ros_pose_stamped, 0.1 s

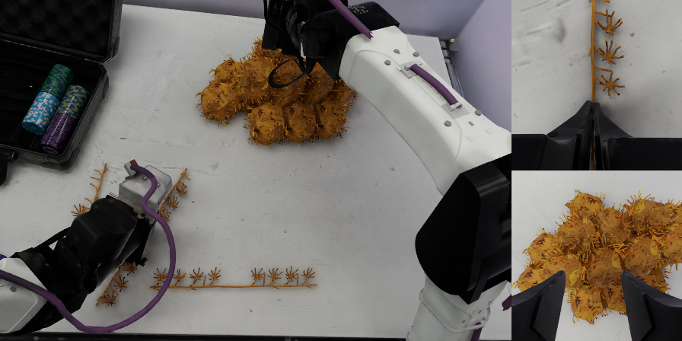R 524 -156 210, 80 -11 -58, -14 -99 0, 55. L 273 77 22, 73 -39 -56, -48 -88 -1, 3. Camera 3 1 717, 47 -14 -87, -5 -99 13
right_pose: {position: {x: 0.5239, y: -0.1558, z: 0.2099}, orientation: {x: 0.888, y: -0.061, z: 0.455, w: 0.030}}
right_gripper: {position: 0.0553}
left_pose: {position: {x: 0.2734, y: 0.0771, z: 0.0218}, orientation: {x: 0.856, y: -0.222, z: 0.454, w: 0.112}}
left_gripper: {position: 0.0034}

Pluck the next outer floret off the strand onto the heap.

right_pose: {position: {x: 0.4600, y: -0.0996, z: 0.1686}, orientation: {x: 0.941, y: -0.084, z: 0.326, w: 0.020}}
left_pose: {position: {x: 0.2735, y: 0.0771, z: 0.0218}, orientation: {x: 0.855, y: -0.221, z: 0.455, w: 0.112}}
left_gripper: {position: 0.0000}
